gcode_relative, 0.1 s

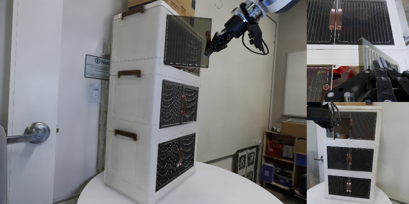R 603 12 629, 67 29 -69, -37 93 3, 0. Camera 154 571 440, 82 -57 -2, -57 -82 6

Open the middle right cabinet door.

G91 G1 X13.5 Y-4.7 Z0.0 A0.0 B-0.3 C-0.2 S0.0
